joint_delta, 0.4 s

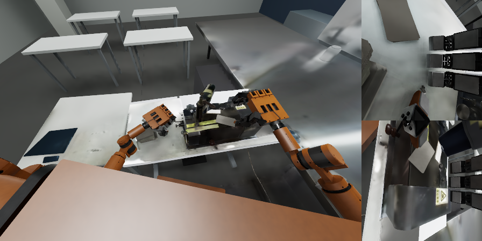R joints 122 -51 -126 -105 -19 14 68, 555 -205 213, 1 24 -97, -91 40 9, 81, tips -131 -42 140, -185 -134 129, -161 -164 127, -136 -190 114. L joints -83 -86 -95 80 -113 -46 -53, 540 220 9, -2 10 -100, 99 16 -1, 26, tips -133 65 124, -123 95 118, -99 121 120, -76 146 111. Torso joints 576. Base. Head 12 51. Camera 84 11 739, 59 13 -79, 19 -98 -2

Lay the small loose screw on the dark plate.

R500500500500500500500499t500499500i500500500m500500500r500500500 L497500499492498496505491t500501499i507493497m507492496r508491496 B500500500 E500500
